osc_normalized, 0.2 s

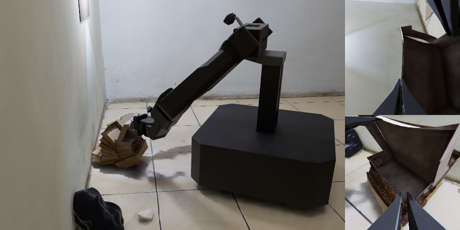R 539 60 156, 50 80 -32, 85 -52 3, 9. L 537 157 251, 87 -50 -4, -6 -2 -100, 2. Camera -285 1665 903, 35 -87 -34, -93 -37 0

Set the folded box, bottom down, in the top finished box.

[0.003, 0.006, 0.011, 0.010, -0.004, 0.002, 0.83, 0.099, 0.033, -0.007, -0.021, 0.170, 0.026, 0.99]
